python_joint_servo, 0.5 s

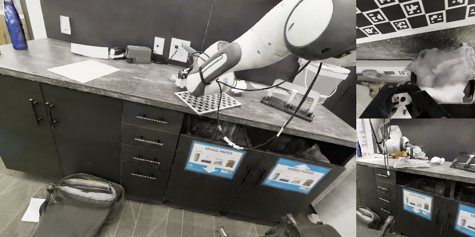R joints 7 51 -1 -85 -10 188 9, 879 111 66, 77 9 -63, -12 99 0, 61. Camera 35 370 368, 81 -25 -53, -18 -97 19
arm.servo_j([0.119, 0.887, -0.025, -1.486, -0.174, 3.273, 0.165])
arm.gripper.move(0.061)

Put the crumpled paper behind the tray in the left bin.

arm.servo_j([0.105, 0.792, -0.006, -1.535, -0.177, 3.215, 0.156])
arm.gripper.move(0.021)
